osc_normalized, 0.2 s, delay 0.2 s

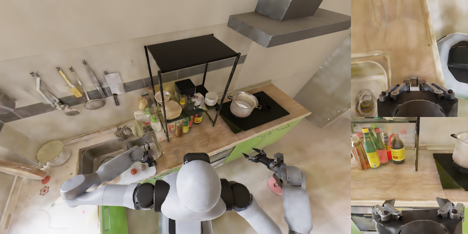R 301 -451 232, 76 31 -58, 38 -92 1, 90. L 297 237 31, 8 -33 -94, -97 -24 0, 18. Camera -120 68 1167, 63 0 -78, -2 -100 -1

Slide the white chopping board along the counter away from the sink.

[0.000, 0.000, 0.000, 0.000, 0.000, 0.000, -1.00, 0.022, -0.187, -0.001, 0.010, 0.003, -0.021, 1.00]
